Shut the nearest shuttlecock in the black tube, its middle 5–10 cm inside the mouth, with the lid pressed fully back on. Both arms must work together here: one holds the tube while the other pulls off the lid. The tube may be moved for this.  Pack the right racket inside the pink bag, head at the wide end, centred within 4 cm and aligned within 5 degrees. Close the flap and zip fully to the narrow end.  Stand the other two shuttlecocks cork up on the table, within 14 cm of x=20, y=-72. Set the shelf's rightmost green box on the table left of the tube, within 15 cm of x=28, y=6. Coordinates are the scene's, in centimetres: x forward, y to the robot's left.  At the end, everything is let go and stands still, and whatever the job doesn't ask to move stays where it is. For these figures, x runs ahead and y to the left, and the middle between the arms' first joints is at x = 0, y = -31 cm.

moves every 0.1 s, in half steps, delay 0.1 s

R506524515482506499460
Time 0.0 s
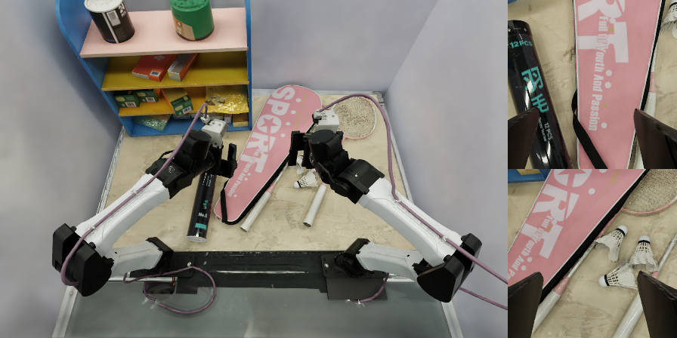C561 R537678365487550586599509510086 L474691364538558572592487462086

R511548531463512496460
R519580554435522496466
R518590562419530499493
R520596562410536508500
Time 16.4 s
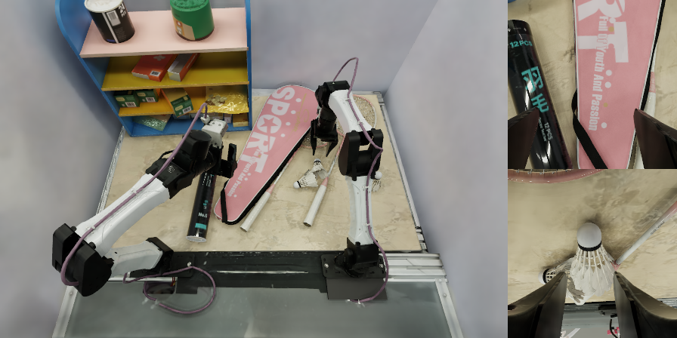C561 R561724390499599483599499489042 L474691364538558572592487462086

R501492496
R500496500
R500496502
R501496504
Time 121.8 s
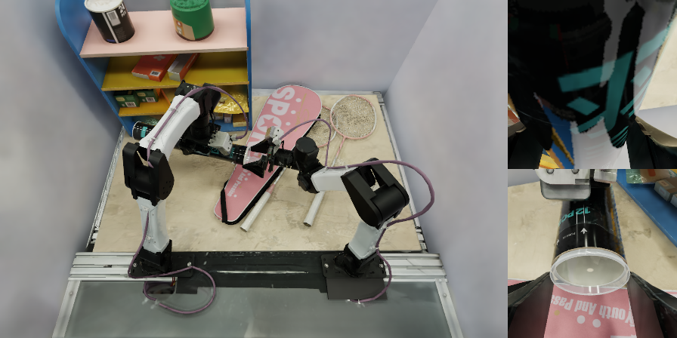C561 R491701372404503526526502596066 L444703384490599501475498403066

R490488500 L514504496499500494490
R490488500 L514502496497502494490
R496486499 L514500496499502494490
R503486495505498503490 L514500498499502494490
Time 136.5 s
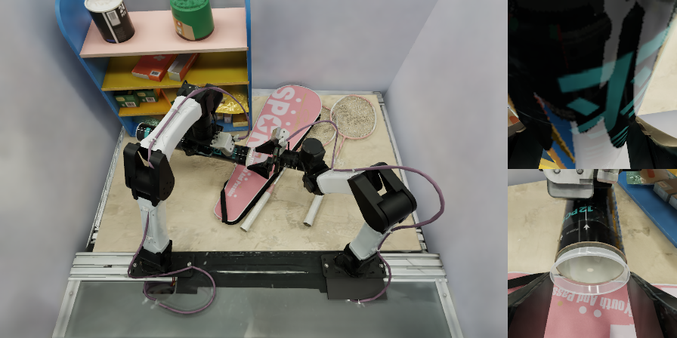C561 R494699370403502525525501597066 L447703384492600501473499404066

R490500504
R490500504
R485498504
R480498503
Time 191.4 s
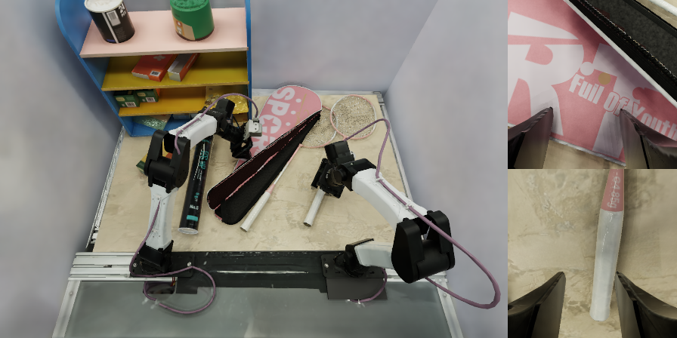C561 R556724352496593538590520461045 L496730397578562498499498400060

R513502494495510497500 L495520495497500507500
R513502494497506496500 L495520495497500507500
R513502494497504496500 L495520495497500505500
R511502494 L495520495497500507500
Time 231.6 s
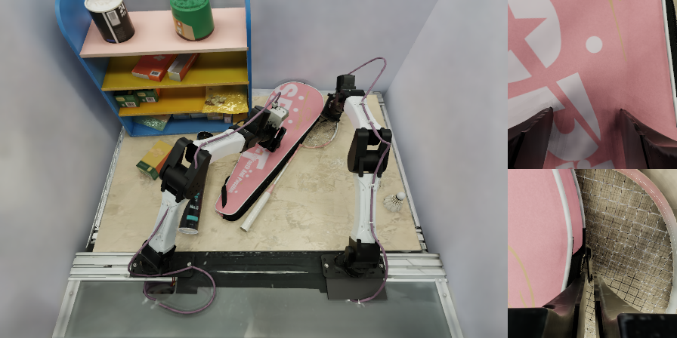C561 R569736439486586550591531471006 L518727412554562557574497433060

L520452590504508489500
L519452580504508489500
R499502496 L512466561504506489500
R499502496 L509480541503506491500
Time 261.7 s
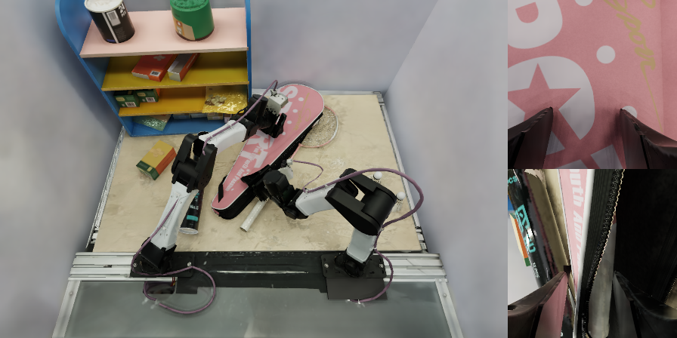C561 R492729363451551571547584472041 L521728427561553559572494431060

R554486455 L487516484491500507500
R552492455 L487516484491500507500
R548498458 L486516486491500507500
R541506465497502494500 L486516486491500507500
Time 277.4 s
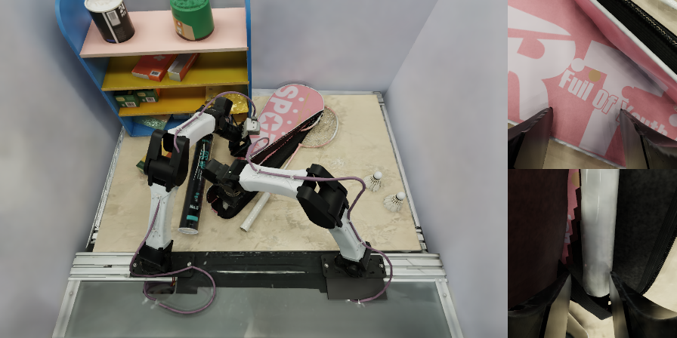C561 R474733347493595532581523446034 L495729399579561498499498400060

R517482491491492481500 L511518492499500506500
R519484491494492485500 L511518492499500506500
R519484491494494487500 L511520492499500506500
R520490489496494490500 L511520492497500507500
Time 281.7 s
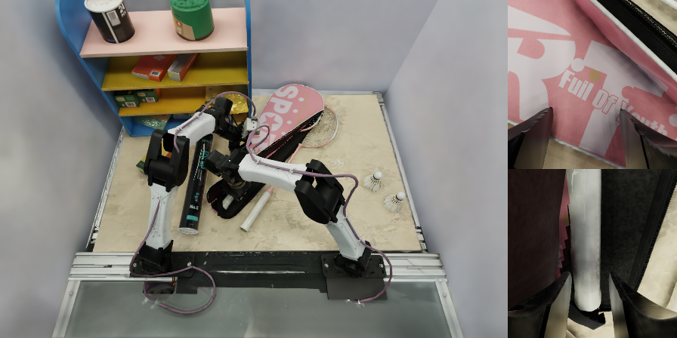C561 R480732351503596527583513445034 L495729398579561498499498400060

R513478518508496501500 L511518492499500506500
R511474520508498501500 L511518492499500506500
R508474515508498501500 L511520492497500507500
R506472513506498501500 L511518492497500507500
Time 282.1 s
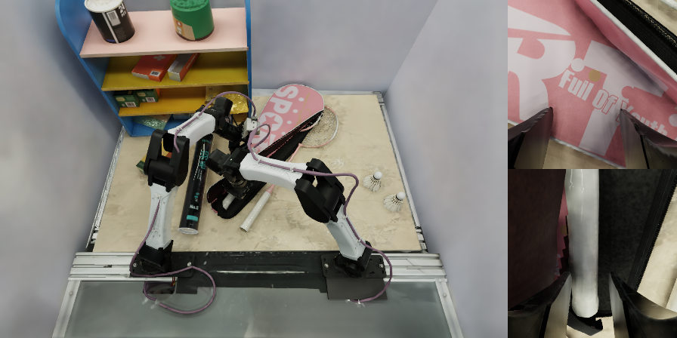C561 R481733352504596527583512446034 L495729399579561498499498400060

R506472511506498501500 L511518492499500506500
R506472509506498501500 L511518492499500506500
R503472508506498501500 L511518492497500507500
R503472506506498501500 L511518492497500507500
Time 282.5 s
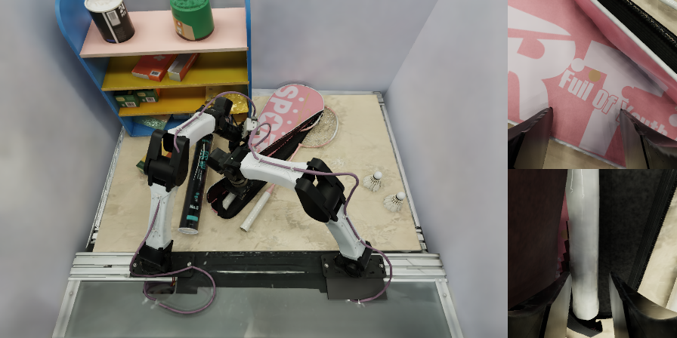C561 R482733353504596527583512446034 L495729399579561498499498400060

R503472504506498501500 L511518492499500506500
R501472504507498503500 L511518492499500506500
R501472504507500503500 L511518492497500507500
R498476502 L511520492497500507500
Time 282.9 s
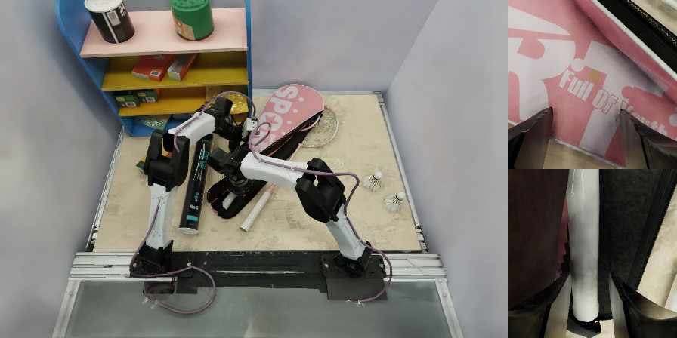C561 R482732354504596529584512447034 L495729399579561498499498400060

R500484500 L511518492499500506500
L511518492499500506500
R502506498 L511518492497500507500
R500508498 L511518492499500506500
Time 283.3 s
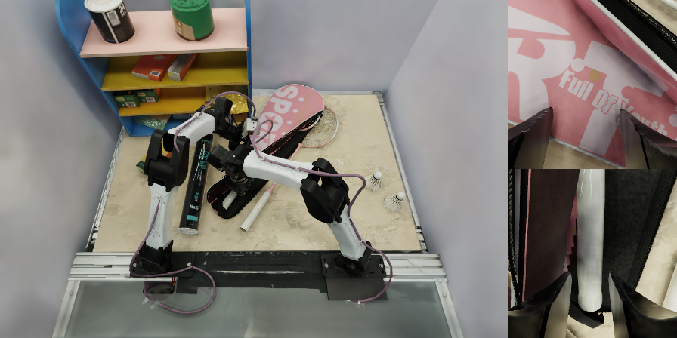C561 R483729354503595531583515447034 L495729398579561498499498400060

R500508498 L511518492499500506500
R498506500 L511518492499500506500
R498506500 L511518492497500507500
R498506500 L511520492497500507500
R498506500 L511518492499500506500
R498504500 L511518492499500506500
R498506500 L511518492499500506500
R498512500 L511518492497500507500
R498518500 L511518492499500506500
R500524498 L511518492499500506500
R500530498 L511520492497500507500
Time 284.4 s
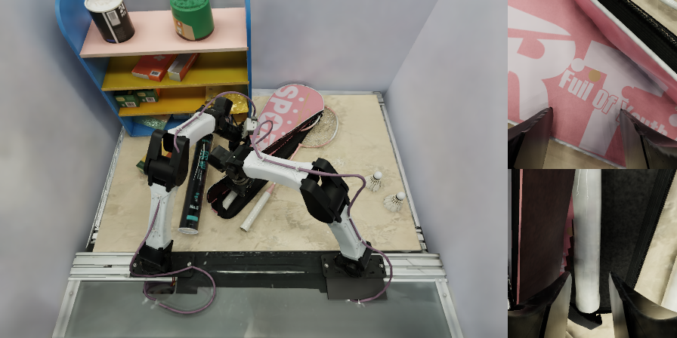C561 R483730354504595531583514447034 L495729398579561498499498400060

R496530501 L511518492499500506500
R494528503 L511518492499500506500
R492522503 L511518492499500506500
R494524503 L511518492499500506500
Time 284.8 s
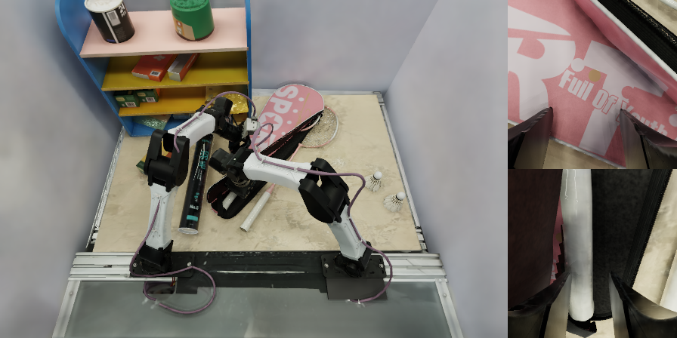C561 R484732353504595530584513447034 L495729398579561498499498400060

R498526500 L511518492497500507500
R502528498 L511518492499500506500
R507530493 L511518492499500506500
R509526493 L511518492499500506500
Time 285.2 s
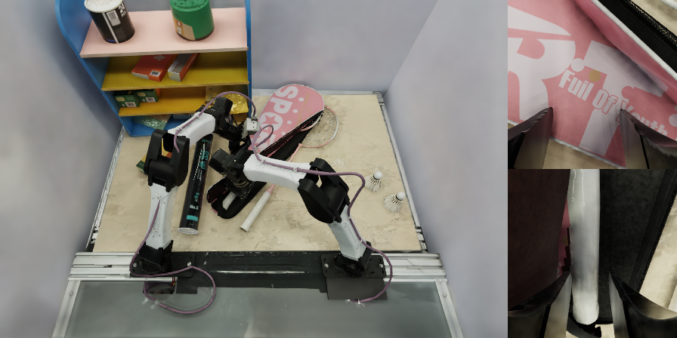C561 R483734354502595532583516447034 L495729398579561498499498400060

R505516495 L511518492499500506500
R500506500 L511518492497500507500
R498504500 L511518492499500506500
R498504500 L511518492497500507500
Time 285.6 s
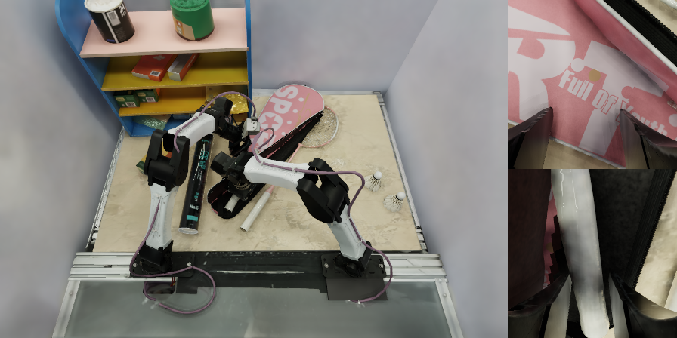C561 R485736353504595531583514446034 L495730398579562498499498400060

R496504499 L511518492497500507500
R498504498 L511518492499500506500
R498504500 L511518492499500506500
R498504500 L511518492499500506500
R498504500 L509518493499500506500
R498504498 L509516493499500506500
R498504500 L511518492497500507500
R498504500 L511518492499500506500
L511518492499500506500
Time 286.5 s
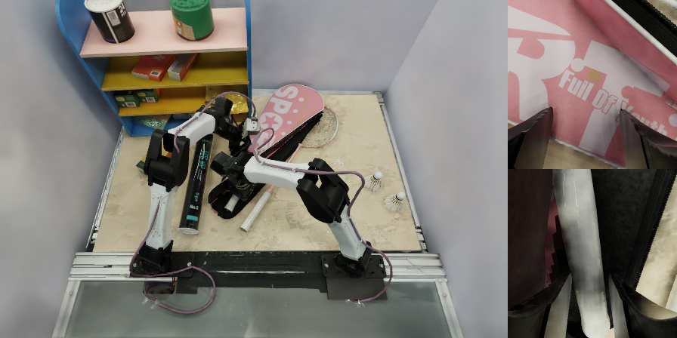C561 R484736353504595531583514446034 L495730398579562498499498400060

R500504498 L509518493499500506500
R500504498 L511518492499500506500
R502504500498490498500 L511518492497500507500
R504502501498482498500 L511516492499500506500
R504502501498484500466 L511516492499500506500
R504500497498486500466 L511518492499500506500
R504500497498492500475 L511518492499500506500
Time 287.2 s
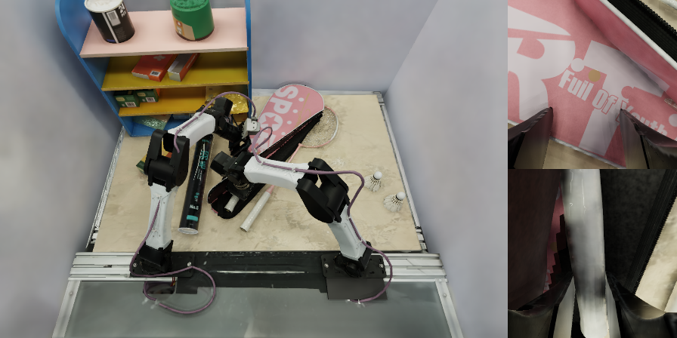C561 R484737353502595531586514450025 L495730398579562498499498400060

R506500497498494498476 L509518493497500507500
R506498497498494498476 L511518492499500506500
R506498497498496498476 L511516492499500506500
R505498493 L511516492499500506500
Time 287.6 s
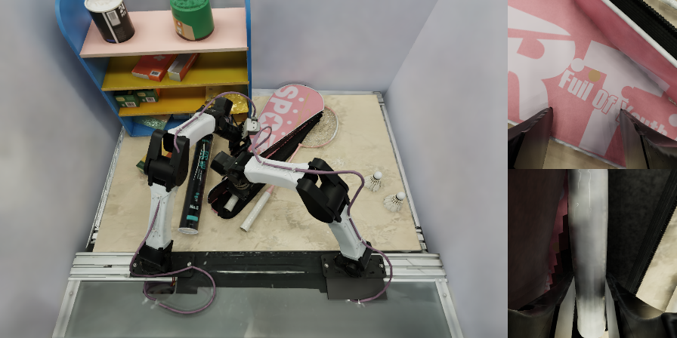C561 R484737354501595531587515452025 L495730398579562498499498400060

R504498489 L511518492499500506500
R502498486 L509516493499500506500
R501498484 L511518492497500507500
R502498486 L511518492499500506500
R504498487 L509516493499500506500
R504498487 L511516492499500506500
R504498487 L511518492497500507500
R504498487 L511518492499500506500
R502498489 L509516493499500506500
R502498489 L511516492499500506500
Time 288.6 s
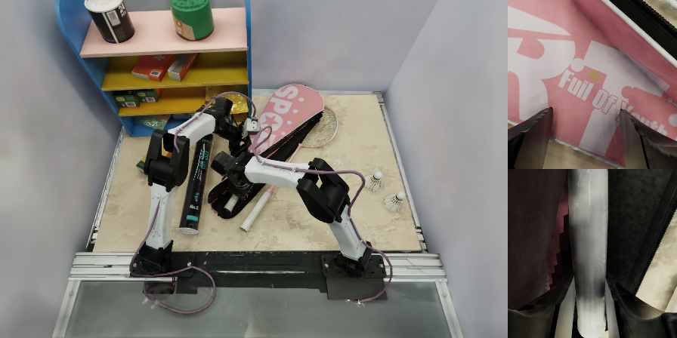C561 R484737354501595531587515452025 L495730398579562498499498400060

R502498489 L511516492499500506500
R502498489 L511516492499500506500
R501498492 L509516493499500506500
R501498494 L509518493497500507500
R501498496 L511516492497500507500
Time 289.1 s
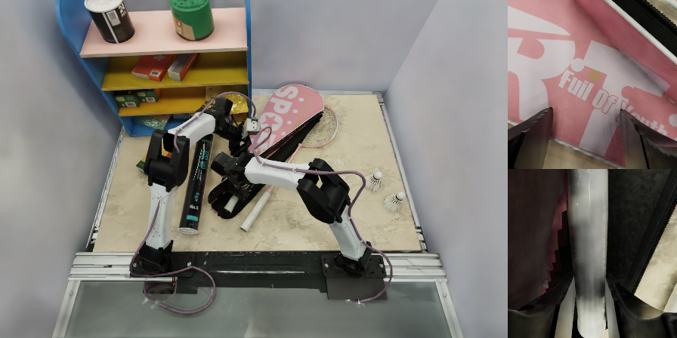C561 R484737353501595531587515453025 L495730398579562498499498400060

R501498496 L511516492499500506500
L511516492499500506500
L509516493499500506500
L511516492499500506500
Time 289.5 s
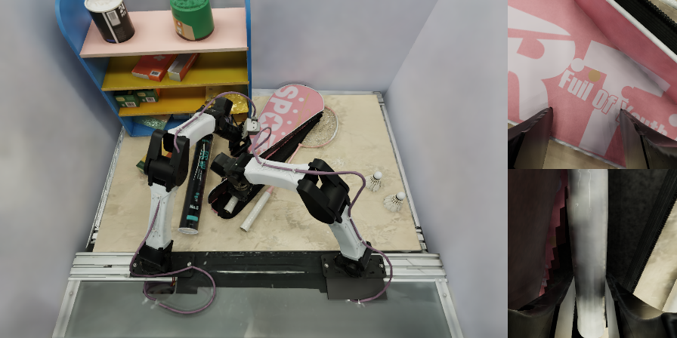C561 R484737352501595531587514453025 L495730398579562498499498400060

L511516492497500507500
L511516492499500506500
L509518493497500507500
R500498502500500500514 L511516492499500506500
R500498502500500500512 L511516492499500506500
R500498502500500500511 L511516492499500506500
L509516493499500506500
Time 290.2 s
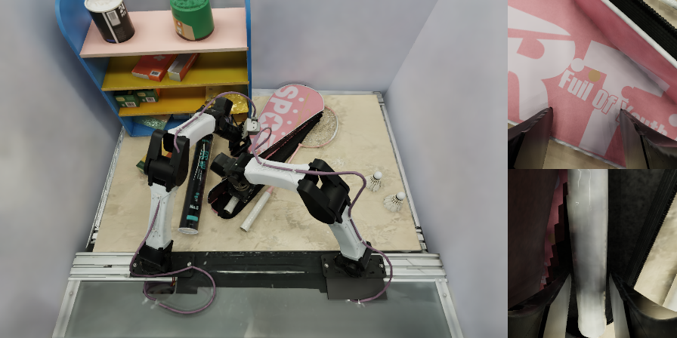C561 R484736352501595530587514452035 L495730398579562498499498400060

R501500504 L509516493497500507500
R499500506 L511516492497500507500
R499500506 L509516493499500506500
R496482499 L511516492499500506500
R494464489 L511516492497500507500
R493446481 L509516493497500507500
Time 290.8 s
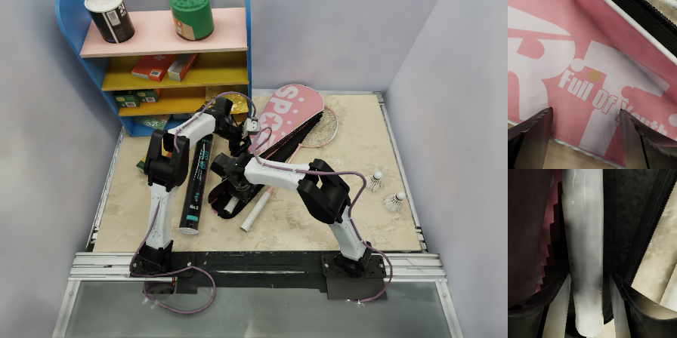C561 R485736351503596529587512452035 L495730398579562498499498400060

R484430478505500505500 L509516493499500506500
R477416483508500511500 L509516493499500506500
R474406490510502515500 L509516493499500506500
R476422500510504515500 L511516492499500506500
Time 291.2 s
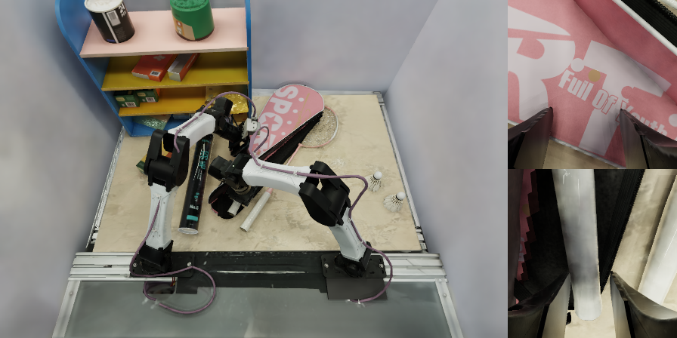C561 R486732345507596526589507454035 L495730398579562498499498400060

R475440510510504515500 L511516492499500506500
R478460514510504513500 L509516493499500506500
R478470516510504513500 L509516493499500506500
R477470518510504513500 L509516493499500506500
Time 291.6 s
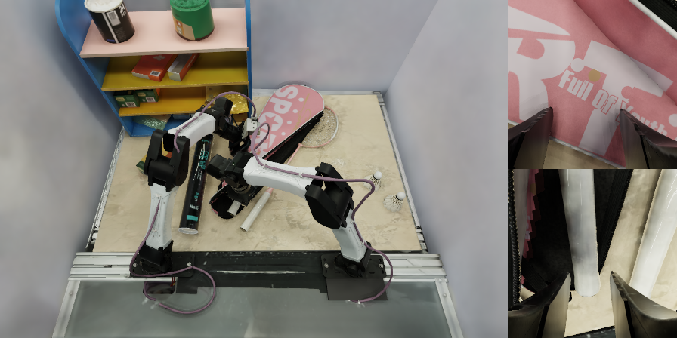C561 R486727344506596526589507454035 L495730398579562498499498400060

R475470518510504515500 L511516492499500506500
R475470518510504515500 L509516493499500506500
R478476516510502511500 L511516492499500506500
R484482513507502509500 L509516493499500506500
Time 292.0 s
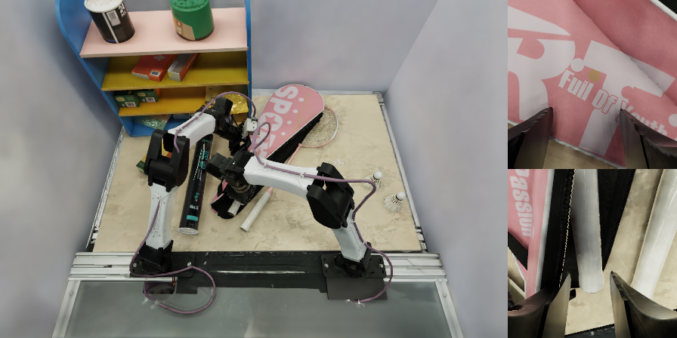C561 R485725344504596528587510453035 L495730398579562498499498400060

R488492512507500505500 L511516492499500506500
R495500507 L509516493499500506500
R501504504 L509516493499500506500
R502504502 L511516492499500506500
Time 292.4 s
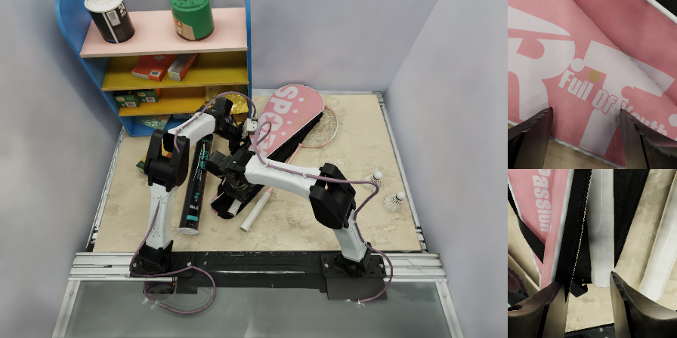C561 R483723346501595530587514453035 L495730398579562498499498400060

R504504499 L511516492499500506500
R504506497 L509516493499500506500
R504506497 L509516493497500507500
R504504497 L509516493499500506500
R504504497 L511516492499500506500
R504504497 L511516492499500506500
R504504497 L509516493499500506500
R511512504496498501506 L509516493497500507500
R518518511496496501506 L509516493499500506500
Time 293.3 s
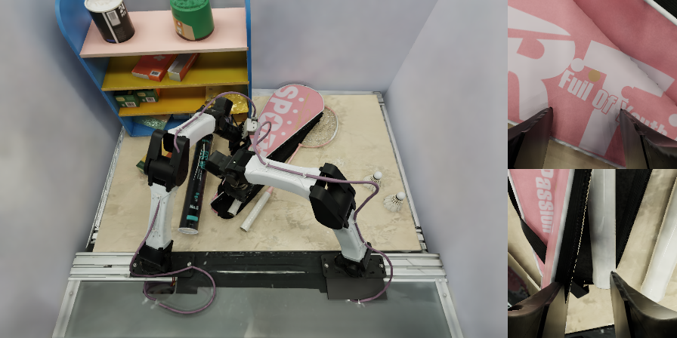C561 R483723346501595531587515453036 L495730398579562498499498400060

R523524517494494503505 L509516493499500506500
R526524522493492505500 L511516492499500506500
R522520527491490509500 L509516493499500506500
R518516523491488509500 L511516492499500506500
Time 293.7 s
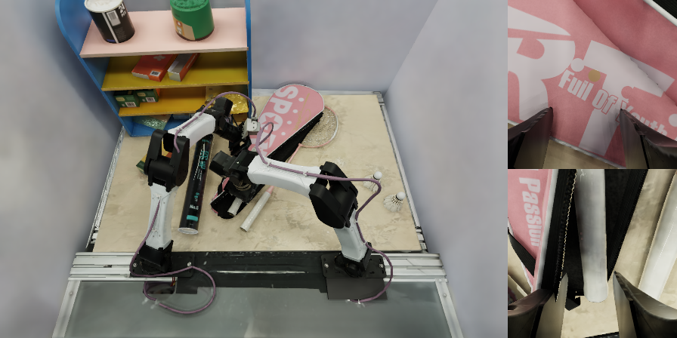C561 R486727348502595530588513454041 L495730398579562498499498400060

R508510513491490509500 L509516493499500506500
R501506504493492507500 L509516493499500506500
R496510501493494507500 L509516493499500506500
R496516499495494507500 L511516492499500506500
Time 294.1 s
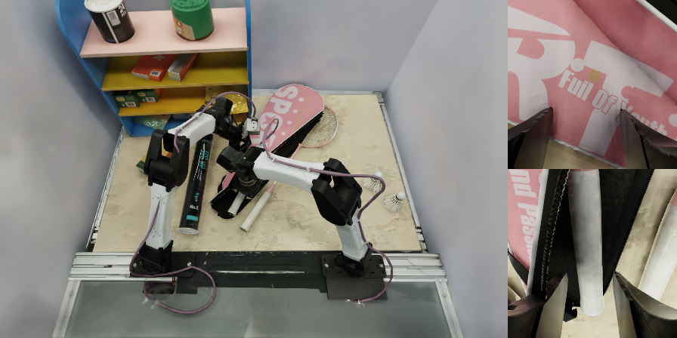C561 R489728351499596529588514455041 L495730398579562498499498400060

R498524500495496505500 L509516493499500506500
R498528500494496503500 L509516493499500506500
R496528503494496503500 L509516493499500506500
R497530505492496503500 L509516493499500506500
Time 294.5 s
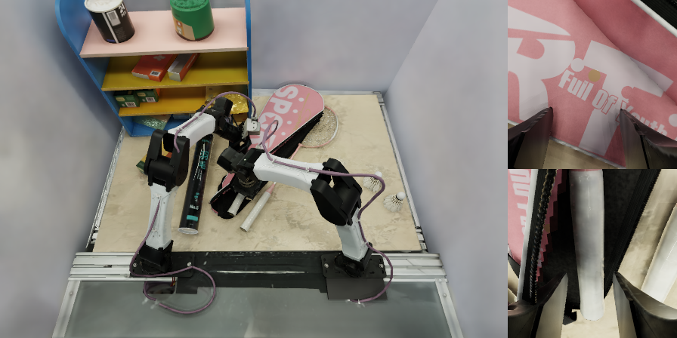C561 R488730352497595530589516457041 L495730398579562498499498400060

R500534502492498501500 L511516492499500506500
R502540502492498501500 L509516493499500506500
R504546501492498499500 L511516492499500506500
R506548499489498498500 L509516493499500506500
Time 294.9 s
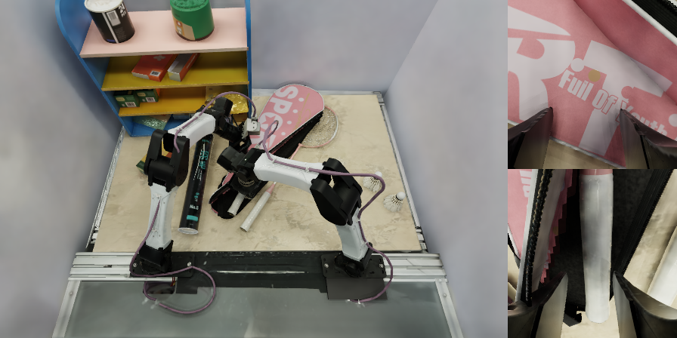C561 R487730353495595531589518457041 L495730398579562498499498400060

R504542499489498498500 L509516493499500506500
R506540497489498498500 L511516492497500507500
R505540495489498498500 L509516493499500506500
R505538495489498498500 L509516493499500506500
